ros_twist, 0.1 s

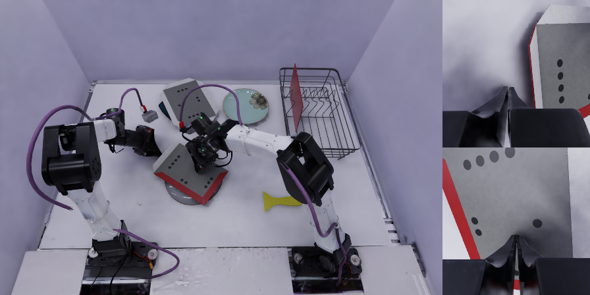R 281 101 46, 9 51 -86, 70 -64 -31, 0. L 353 253 23, 30 -69 -66, -55 -69 47, 0. Camera -129 14 855, 52 1 -85, 3 -100 1

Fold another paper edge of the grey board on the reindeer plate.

right_twist: {linear: {x: 0.000, y: 0.000, z: 0.000}, angular: {x: 0.00, y: 0.00, z: 0.00}}
right_gripper: {position: 0.000}
left_twist: {linear: {x: -0.033, y: -0.026, z: 0.000}, angular: {x: -0.04, y: 0.15, z: -0.07}}
left_gripper: {position: 0.000}
